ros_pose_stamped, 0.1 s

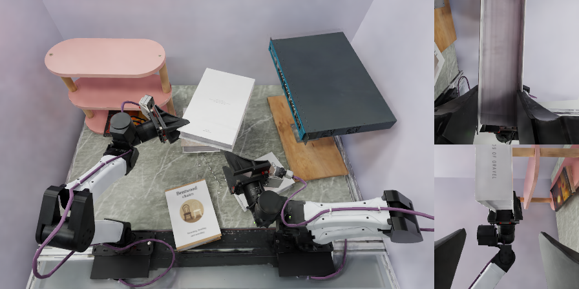R 172 -45 291, 96 29 0, -1 2 -100, 85. L 302 87 295, 46 -89 1, -2 0 100, 39. Camera -179 8 966, 52 -2 -85, -2 -100 2
right_pose: {position: {x: 0.1718, y: -0.0447, z: 0.2910}, orientation: {x: -0.563, y: 0.427, z: -0.417, w: 0.572}}
right_gripper: {position: 0.0848}
left_pose: {position: {x: 0.3017, y: 0.0874, z: 0.2948}, orientation: {x: 0.684, y: 0.162, z: 0.173, w: 0.690}}
left_gripper: {position: 0.0387}

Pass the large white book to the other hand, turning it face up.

right_pose: {position: {x: 0.1719, y: -0.0452, z: 0.2910}, orientation: {x: -0.563, y: 0.428, z: -0.417, w: 0.571}}
right_gripper: {position: 0.0851}
left_pose: {position: {x: 0.3024, y: 0.0874, z: 0.2928}, orientation: {x: 0.685, y: 0.165, z: 0.173, w: 0.688}}
left_gripper: {position: 0.0284}
